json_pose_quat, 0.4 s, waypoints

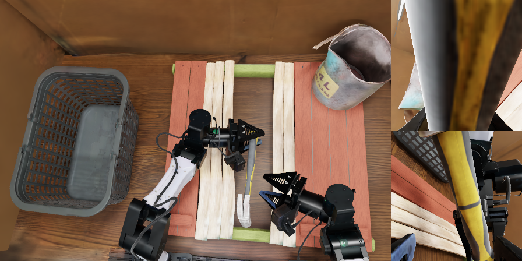R 238 -67 266, 38 89 -23, 60 -5 80, 64. L 379 -51 224, 5 -99 -15, -39 11 -91, 38. Camera 156 7 1128, 26 13 -96, 4 -99 -13
{"right": {"position": [0.238, -0.067, 0.266], "rotation": [0.063, -0.382, -0.685, -0.617], "gripper": 0.064}, "left": {"position": [0.379, -0.051, 0.224], "rotation": [0.112, 0.170, -0.737, 0.644], "gripper": 0.038}}

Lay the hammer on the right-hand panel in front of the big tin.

{"right": {"position": [0.204, -0.044, 0.290], "rotation": [0.053, -0.271, -0.726, -0.630], "gripper": 0.065}, "left": {"position": [0.368, -0.056, 0.204], "rotation": [0.151, 0.166, -0.744, 0.629], "gripper": 0.000}}
